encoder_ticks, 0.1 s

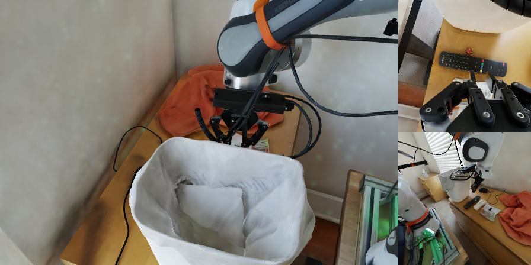R joints 1 -2 -18 -140 22 124 42, 419 -59 155, -10 36 -93, 96 27 0, 26. Camera 289 441 744, 29 -64 -71, -91 -41 0
2054,2028,1849,452,2296,3463,2527,26

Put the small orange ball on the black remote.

2064,2050,1854,406,2399,3510,2509,34
